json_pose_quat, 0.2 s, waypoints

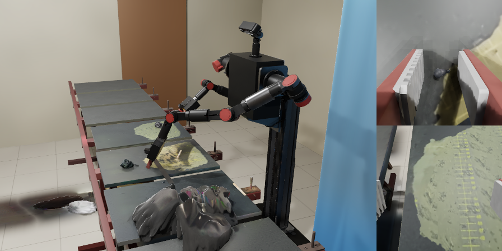R 310 -398 114, 77 1 -63, -1 -100 -3, 70. L 593 3 15, 35 -22 -91, -52 -85 1, 23. Camera 986 1676 856, -32 -88 -34, -94 34 0
{"right": {"position": [0.310, -0.398, 0.114], "rotation": [0.013, -0.904, 0.012, -0.427], "gripper": 0.070}, "left": {"position": [0.593, 0.003, 0.015], "rotation": [0.060, 0.942, -0.264, 0.200], "gripper": 0.023}}

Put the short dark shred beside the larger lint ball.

{"right": {"position": [0.310, -0.396, 0.115], "rotation": [0.014, -0.904, 0.011, -0.427]}, "left": {"position": [0.594, 0.004, 0.012]}}
